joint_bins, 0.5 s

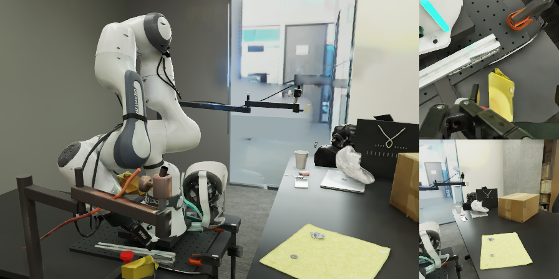R joints -47 -15 -48 -166 5 128 23, 50 -211 131, 28 45 -85, 87 -50 2, 83. Camera 530 -941 613, -35 91 -21, 93 36 0

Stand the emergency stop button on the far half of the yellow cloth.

121 130 117 128 131 131 128 255
